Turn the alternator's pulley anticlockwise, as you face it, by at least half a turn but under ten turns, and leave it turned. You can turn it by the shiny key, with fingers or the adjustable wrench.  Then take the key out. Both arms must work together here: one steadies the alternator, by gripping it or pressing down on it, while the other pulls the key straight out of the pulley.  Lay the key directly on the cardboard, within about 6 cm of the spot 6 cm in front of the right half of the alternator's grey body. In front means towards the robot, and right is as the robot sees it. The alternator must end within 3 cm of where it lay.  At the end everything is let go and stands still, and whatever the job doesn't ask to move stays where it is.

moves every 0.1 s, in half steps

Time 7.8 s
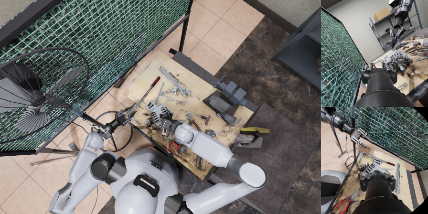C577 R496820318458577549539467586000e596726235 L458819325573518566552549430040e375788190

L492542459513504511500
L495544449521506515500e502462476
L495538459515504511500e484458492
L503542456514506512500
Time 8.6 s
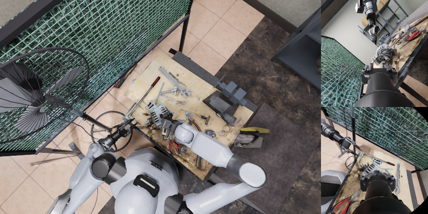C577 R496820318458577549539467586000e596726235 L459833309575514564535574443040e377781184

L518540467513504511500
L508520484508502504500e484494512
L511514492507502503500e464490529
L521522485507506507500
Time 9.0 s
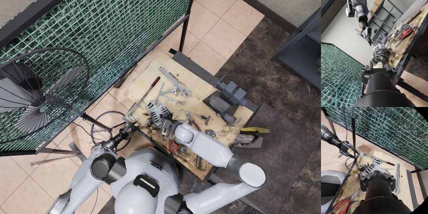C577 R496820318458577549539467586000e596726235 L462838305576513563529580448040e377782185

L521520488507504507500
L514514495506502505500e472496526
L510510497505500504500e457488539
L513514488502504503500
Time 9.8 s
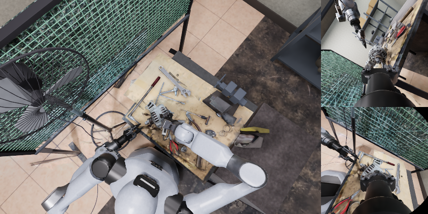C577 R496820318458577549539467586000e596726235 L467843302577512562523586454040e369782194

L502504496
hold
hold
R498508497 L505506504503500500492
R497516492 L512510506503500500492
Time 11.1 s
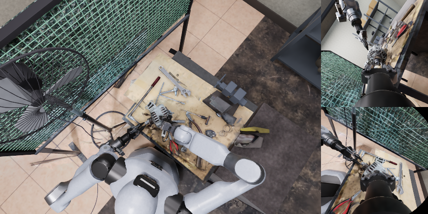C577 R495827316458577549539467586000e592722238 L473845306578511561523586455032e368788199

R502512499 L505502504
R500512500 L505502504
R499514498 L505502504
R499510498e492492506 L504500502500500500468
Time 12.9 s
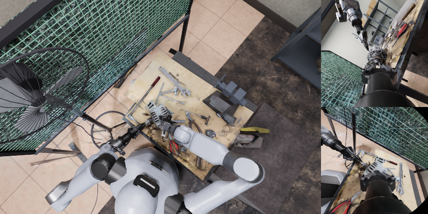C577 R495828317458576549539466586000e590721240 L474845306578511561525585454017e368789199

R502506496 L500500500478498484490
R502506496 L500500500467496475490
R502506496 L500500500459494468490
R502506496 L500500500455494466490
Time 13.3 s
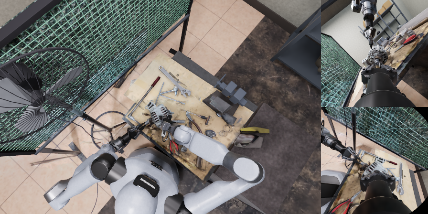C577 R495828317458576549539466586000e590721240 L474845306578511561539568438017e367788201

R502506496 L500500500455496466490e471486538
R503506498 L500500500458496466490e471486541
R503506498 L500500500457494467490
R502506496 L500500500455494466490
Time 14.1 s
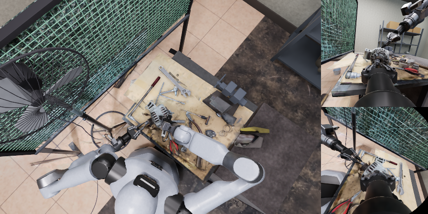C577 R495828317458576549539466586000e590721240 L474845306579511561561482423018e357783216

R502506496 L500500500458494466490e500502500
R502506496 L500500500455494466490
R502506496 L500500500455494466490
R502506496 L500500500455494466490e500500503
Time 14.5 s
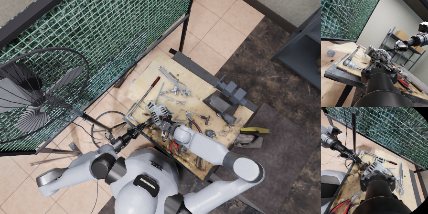C577 R495828317458576549539466586000e590721240 L473845307579510561556447436018e356782218

R502506496 L500500500457494467490e504502495
R502506496 L500500500457494467490
R502506496 L500500500455494466490
R502506496 L500500500455494466490
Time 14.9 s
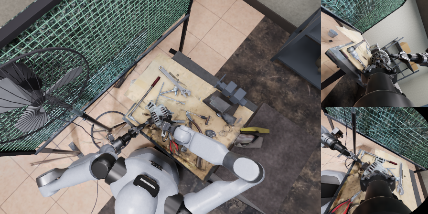C577 R495828317458576549539466586000e590721240 L473845307579510561540417462018e356782218

R502506496 L500500500457496464490
R502506496 L500500500458496466490
R502506496 L500500500457494467490e508504487
R502506496 L500500500455494466490e508506484
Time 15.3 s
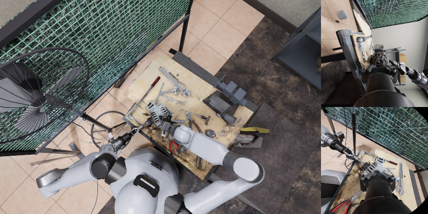C577 R495828317458576549539466586000e590721240 L473845307579510561514401498018e357782217

R502506496 L500500500455494466490
R502506496 L500500500457494467490
R502506496 L500500500457494467490
R502506496 L500500500457494464490
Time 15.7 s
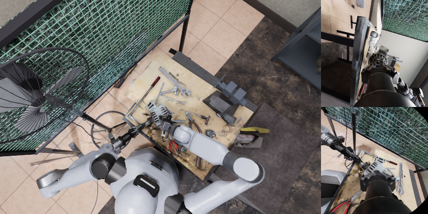C577 R495828317458576549539466586000e590721240 L473845307579510561487406532018e357783216

R502506496 L500500500457494464490
R502506496 L500500500455494466490
R502506496 L500500500455496466490
R502506496 L500500500466496473490e500502500
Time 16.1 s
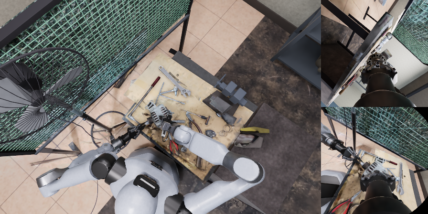C577 R495828317458576549539466586000e590721240 L473845307579510561464428559017e356783218

R502506496 L500500500475496479490e502502496
R502506496 L500500500487498489490
R502506496
R502506496
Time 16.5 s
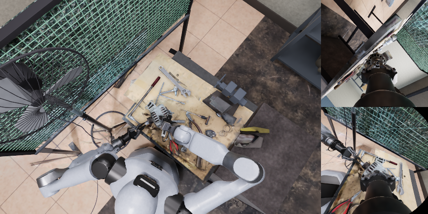C577 R495828317458576549539466586000e590721240 L473845307579509561458435564017e356783217

R502506496
R502506496
R502506496
R502506496
R502506496
R502506496 L496500498
R502506496 L492500496
R502506496 L485500493
R502506496 L484502492
R502506496 L486502495
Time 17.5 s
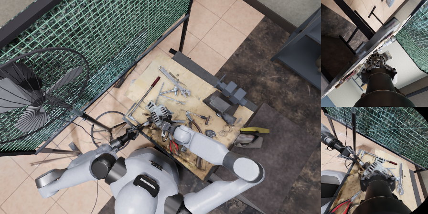C577 R495828317458576549539466586000e590721240 L471845306579509561458435564017e356781217

R502506496 L488500497
R502506496 L486500495
R502506496 L488502497
R502506496 L492502499
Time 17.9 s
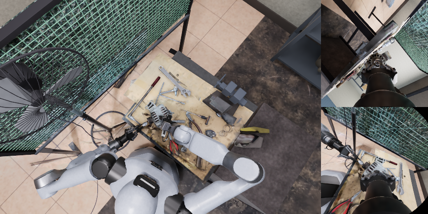C577 R495828317458576549539466586000e590721240 L469846305579509561458435564017e356779216

R502506496 Le494494509
R502506496 Le494496509
R502506496
R502506496
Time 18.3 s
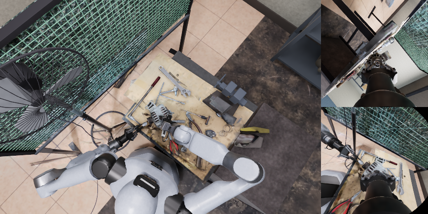C577 R495828317458576549539466586000e590721240 L469845305579509561458435564017e355778217

R502506496
R502506496
R502506496
R502506496
R502506496 L512510476488492504490
R502506496 L526522451476486508490
R502506496 L528508457481492501490
R502506496 L528506467484492502490
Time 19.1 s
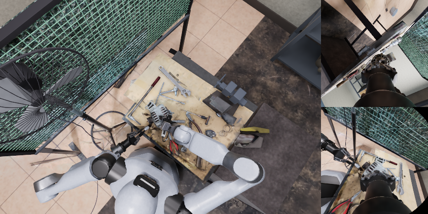C577 R495828317458576549539466586000e590721240 L472850298574521565456441568017e357777211

R502506496 L527516466482490506490e531506441
R502506496 L532510462484490502490e536508434
R502506496 L525510480487490502490
R502506496 L526510488487494502490
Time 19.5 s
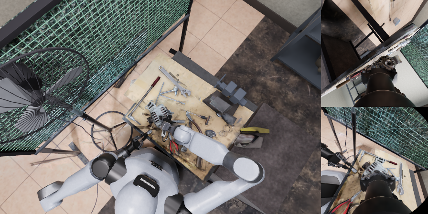C577 R495828317458576549539466586000e590721240 L477854292568531566454448572017e363779201

R502506496 L525504494490494500490
R502506496 L519502496494494499490e532516459
R502506496 L516504495496496501490e536512457
R502506496 L513504501496496501490
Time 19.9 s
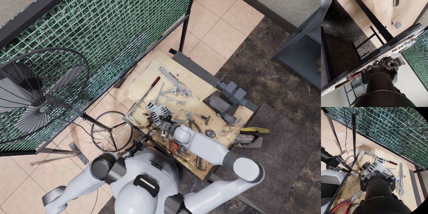C577 R495828317458576549539466586000e590721240 L480856290565536567452452573017e367781196

R502506496 L514502499496498501490
R502506496 L512498499
R502506496 L506500501e514506485
R502506496 L501506502e515506484
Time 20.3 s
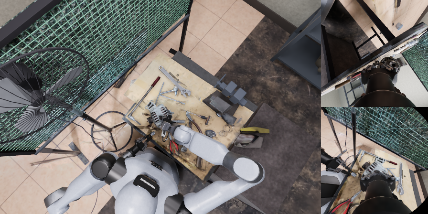C577 R495828317458576549539466586000e590721240 L482857290565537566451453574017e370783194

R502506496 L500506503
R502506496
R502506496
R502506496
R502506496
R502506496
R502506496
R502506496
R502506496 L500500500500498500518
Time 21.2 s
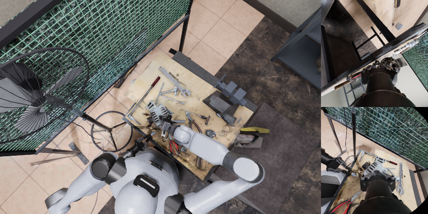C577 R495828317458576549539466586000e590721240 L482857290565537567451453573017e371783193

R502506496 L498500501500498500518
R502506496 L500500500499500498514
R502506496
R502506496
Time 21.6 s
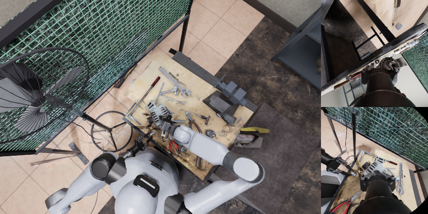C577 R495828317458576549539466586000e590721239 L482857290565536567451453573033e371783193

R502506496
R502506496
R507466493 L483474497
R511426487 L468446493
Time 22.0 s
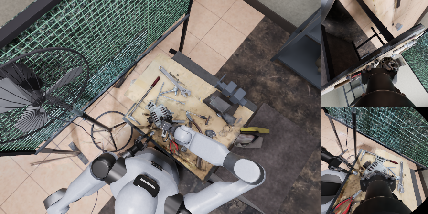C577 R496828315459578548539468586000e591720238 L480856290565537567451453573033e370781193

R514398485504500502540 L456434497500500500527
R518400477504498502540 L450438502500500500527
R510442483503498500540e499458451 L468464503501500502517e498444487
R499478498503500500522e491474487 L491488501e510482483
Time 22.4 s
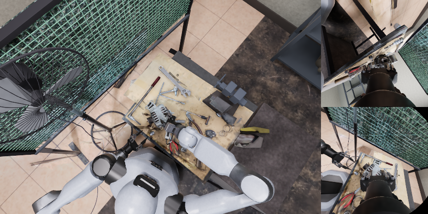C577 R499810312458577549539467586043e592710225 L472845290565537567451453574059e365766192

R498500497500500500510 L498496501
hold
R497496500
R498496501
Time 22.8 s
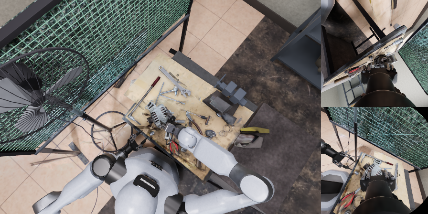C577 R499811312458577549539467586049e592709225 L472845290565537567451453573059e366766191

hold
hold
hold
hold
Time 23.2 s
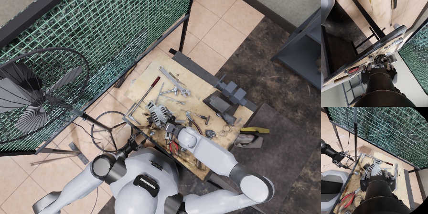C577 R499810312458576549539467586049e592709225 L472845290565537567451453573059e366766191

hold
hold
hold
hold
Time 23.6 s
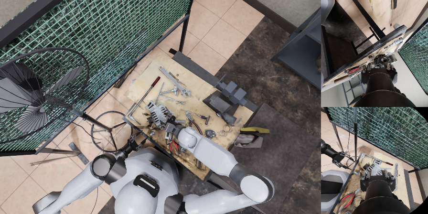C577 R499810312458576549539467586049e592709225 L472845290565537567451453573059e366766191

hold
hold
hold
hold
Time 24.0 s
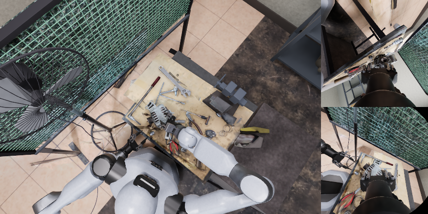C577 R499810312458576549539467586049e592709225 L472845290565537567451453573059e366766191

done
